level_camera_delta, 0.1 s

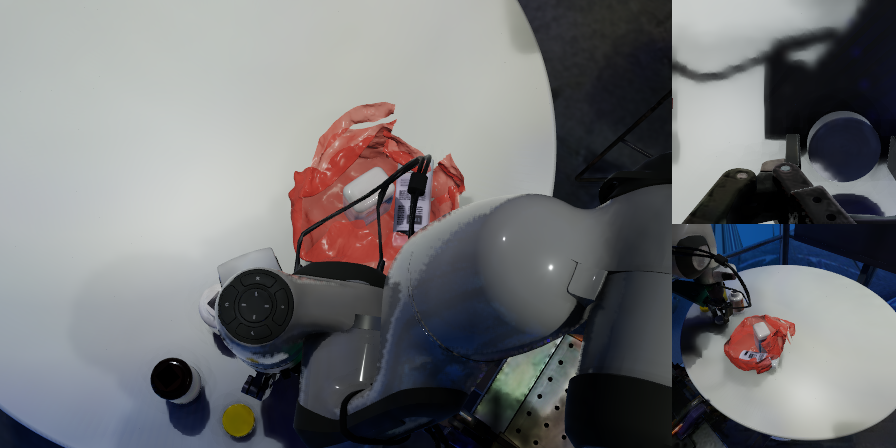R -69 1171 138, 0 100 0, -41 0 -91, 56. Camera 1184, 0 97 25, 100 0 0

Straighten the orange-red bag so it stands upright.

R501487500500500500501
